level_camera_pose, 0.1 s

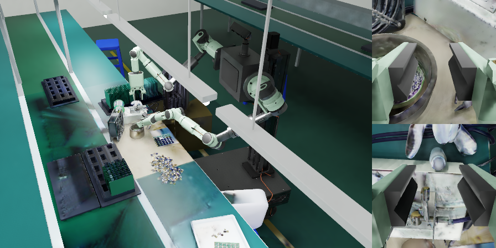R -338 1154 2011, 0 100 0, 97 0 24, 37. L -298 1201 1778, -60 55 58, 61 -16 78, 29. Camera 1282, 0 56 83, 100 0 0
R415788753500600500597500524037 L426800694440555558561484578029

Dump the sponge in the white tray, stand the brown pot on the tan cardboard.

R415788753500600500597500525039 L426802695440555558561484578031
